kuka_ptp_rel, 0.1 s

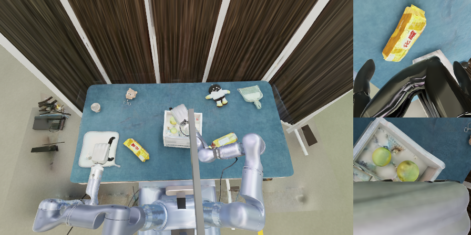R joints 78 -81 26 -107 -14 66 -71, 483 12 266, 17 29 -94, 81 51 31, 67, tips -12 89 127, -25 144 141, -26 84 88, -42 83 81, -55 84 64. L joints -11 -69 -1 -97 85 82 8, 331 366 179, 32 -52 -79, 90 -10 43, 104, tips 31 70 134, 44 161 135, 36 81 79, 48 81 65, 66 80 60. Camera 60 36 1229, 40 -3 -92, -2 -100 2

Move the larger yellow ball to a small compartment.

R: PTP_REL {A1 0.41, A2 -0.26, A3 0.12, A4 0.49, A5 0.32, A6 -0.09, A7 -0.09}
R: GRIP(68.3)
